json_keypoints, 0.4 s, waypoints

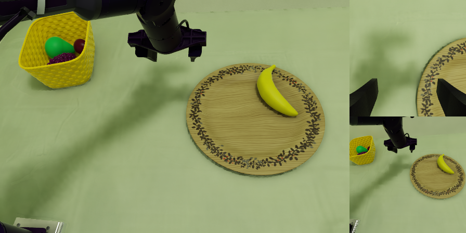R 371 -265 132, 39 -3 -92, -7 -100 1, 76. Camera -31 -333 511, 54 12 -83, 5 -99 -11
{"arm": {"points": [325.2, -260.8, 242.4, 374.8, -217.0, 131.4, 368.2, -312.6, 132.1]}}

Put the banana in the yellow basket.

{"arm": {"points": [274.5, -418.9, 216.8, 337.5, -383.8, 109.8, 333.1, -478.6, 118.5]}}
